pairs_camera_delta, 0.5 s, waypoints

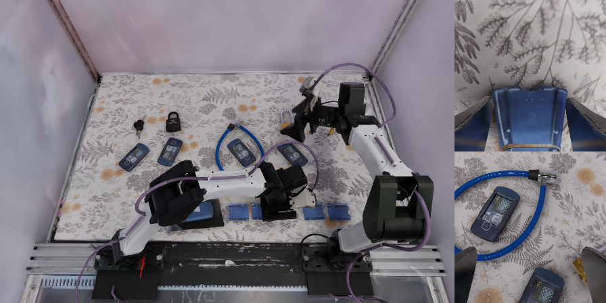R 190 -97 915, -82 -19 54, 47 -76 44, 85. L 139 187 967, 31 49 81, 0 86 -52, 58. Camera 950, -2 -50 -86

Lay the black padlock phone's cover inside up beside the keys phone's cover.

R: grip=-1 | L: position x=-2 y=-15 z=-23 rotation rx=+0.9 ry=+2.5 rz=-2.3 grip=+27
